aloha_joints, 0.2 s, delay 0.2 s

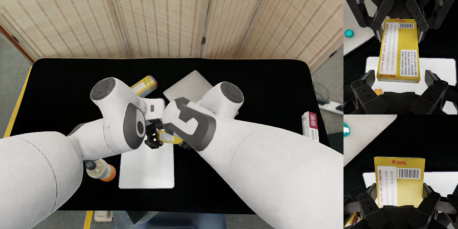R joints 44 8 -22 -141 45 147 25, 440 -37 104, -3 36 -93, -100 -5 1, 72. L joints -18 0 -3 -145 -36 148 50, 434 45 142, 2 -34 -94, -100 -7 1, 85. Camera 183 -19 852, 41 3 -91, 3 -100 -2
[-0.319, -0.005, -0.055, -2.539, -0.630, 2.590, 0.877, 1.00, 0.762, 0.133, -0.385, -2.469, 0.794, 2.564, 0.436, 0.85]

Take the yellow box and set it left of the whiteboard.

[-0.330, 0.028, -0.059, -2.526, -0.690, 2.611, 0.931, 1.00, 0.762, 0.133, -0.385, -2.469, 0.794, 2.564, 0.436, 0.38]
